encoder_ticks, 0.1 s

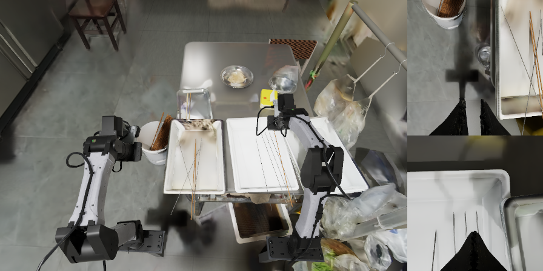R joints 5 122 103 -42 3 1, 525 -271 106, 47 -1 -88, 4 -100 3, 2. L joints 7 72 73 -67 11 4, 281 315 215, 40 -14 -90, -2 -99 15, 18. Camera -105 41 951, 55 3 -84, 5 -100 0
2106,3439,3220,1565,2081,2063,2,2129,2871,2879,1281,2174,2092,18

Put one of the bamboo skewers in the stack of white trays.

2058,3407,3208,1561,2027,1995,0,2129,2871,2879,1281,2174,2092,17
